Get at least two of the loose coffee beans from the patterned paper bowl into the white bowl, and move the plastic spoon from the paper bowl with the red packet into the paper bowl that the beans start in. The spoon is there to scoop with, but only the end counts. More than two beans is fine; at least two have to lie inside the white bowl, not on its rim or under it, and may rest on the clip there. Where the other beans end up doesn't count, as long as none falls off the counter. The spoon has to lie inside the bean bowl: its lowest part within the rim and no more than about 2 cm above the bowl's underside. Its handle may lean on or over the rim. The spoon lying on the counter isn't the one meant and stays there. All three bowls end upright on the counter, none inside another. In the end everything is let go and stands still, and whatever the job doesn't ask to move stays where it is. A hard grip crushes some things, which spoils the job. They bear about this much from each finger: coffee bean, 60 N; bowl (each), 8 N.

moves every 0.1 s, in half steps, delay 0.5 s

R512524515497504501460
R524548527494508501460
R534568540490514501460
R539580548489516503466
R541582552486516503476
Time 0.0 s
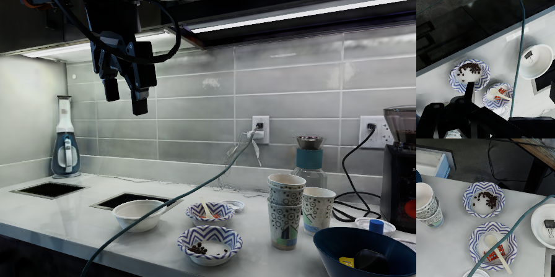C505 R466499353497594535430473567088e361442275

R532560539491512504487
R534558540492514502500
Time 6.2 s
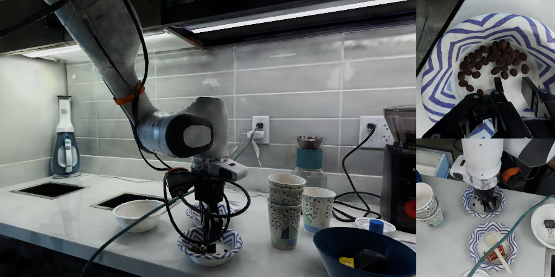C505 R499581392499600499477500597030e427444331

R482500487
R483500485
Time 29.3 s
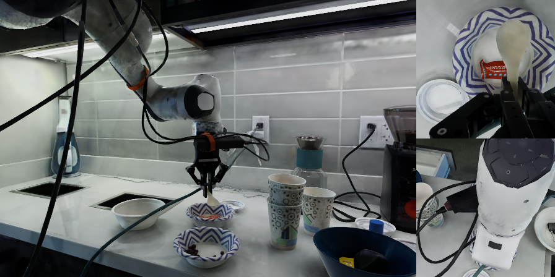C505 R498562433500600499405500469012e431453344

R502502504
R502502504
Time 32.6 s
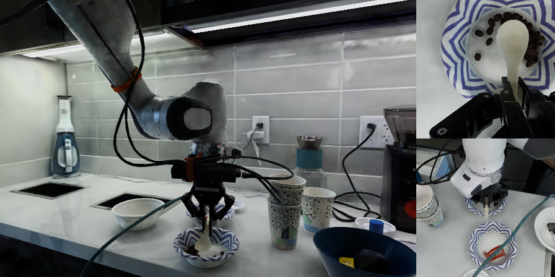C505 R498573395498600500402498519012e425442330

R508504503
R506504501
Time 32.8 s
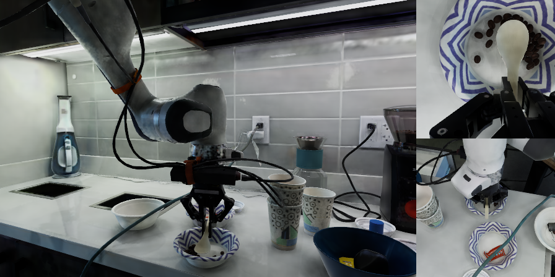C505 R498574395498600500402498520012e425442330

R503504502
hold
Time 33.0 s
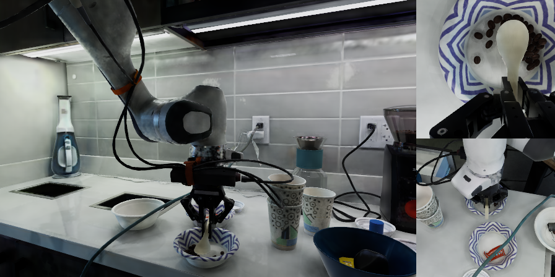C505 R498574395498600500402498520012e425442330

hold
hold
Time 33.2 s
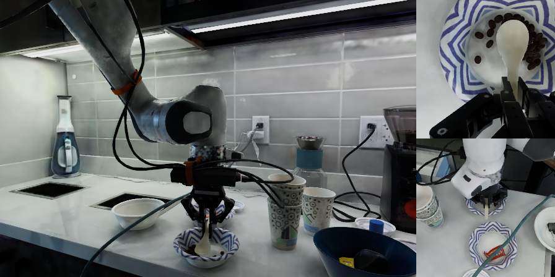C505 R498574395499600500402499520012e425442330

hold
hold
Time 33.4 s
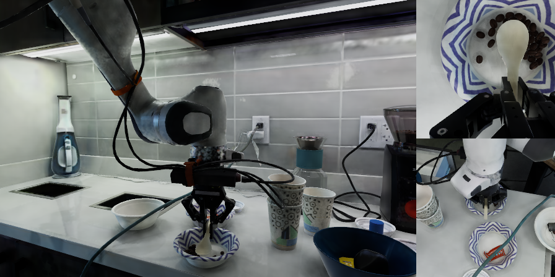C505 R499574395499600500402499521012e425442330

R501500498500500500514
R501500498500500500511
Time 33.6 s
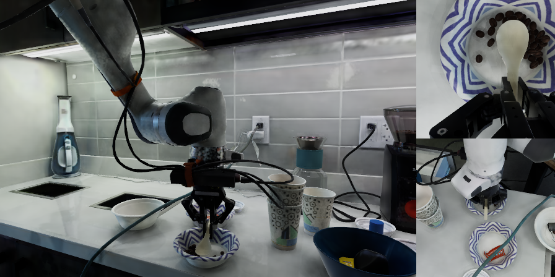C505 R499575395499600500402499521012e425443330

R501500498500500500511
hold
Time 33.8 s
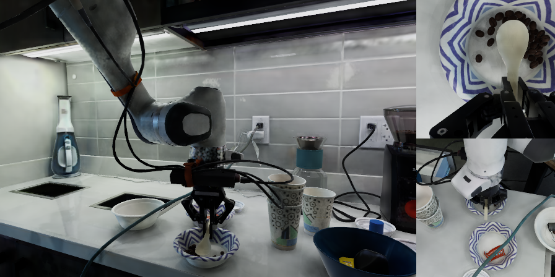C505 R499575395500600500402499521012e425443330

hold
hold
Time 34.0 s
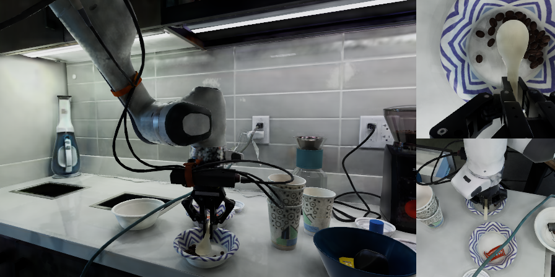C505 R499575395500600500402500521012e425443330

hold
hold
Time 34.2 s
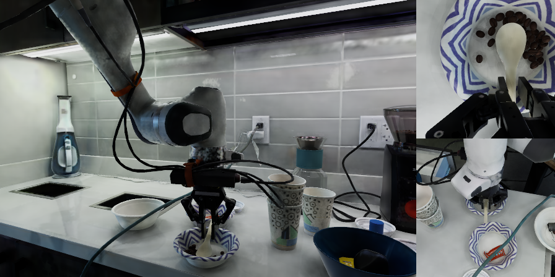C505 R499575395500600500402500521024e425443330

hold
hold
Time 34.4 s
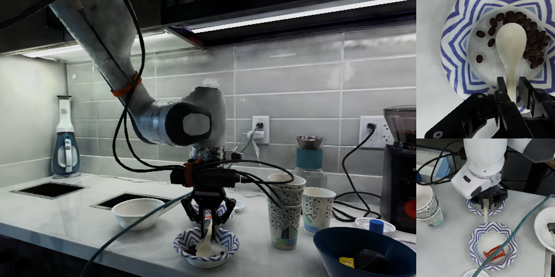C505 R499575395500600500402500521023e425443330

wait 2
R501478498
R501456498
R500422500500500500540
R498392499500498500540
R495388497499498502540
R490398496499498502540
R488432497498498503540
